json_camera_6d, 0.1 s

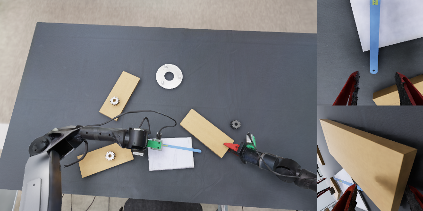R 312 193 807, -63 -18 75, 53 60 59, 54. L -75 165 803, 0 24 97, -17 96 -23, 40. Camera 872, -1 -24 -97
{"right": {"position": [0.312, 0.193, 0.807], "rotation": [0.559, -0.777, 0.290, 0.533, 0.604, 0.592], "gripper": 0.054}, "left": {"position": [-0.075, 0.165, 0.803], "rotation": [0.985, 0.169, -0.036, -0.172, 0.957, -0.234], "gripper": 0.040}}

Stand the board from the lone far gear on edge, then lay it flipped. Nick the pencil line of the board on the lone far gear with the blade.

{"right": {"position": [0.319, 0.199, 0.805], "rotation": [0.557, -0.777, 0.295, 0.542, 0.608, 0.580], "gripper": 0.055}, "left": {"position": [-0.075, 0.165, 0.803], "rotation": [0.985, 0.169, -0.036, -0.173, 0.957, -0.233], "gripper": 0.040}}
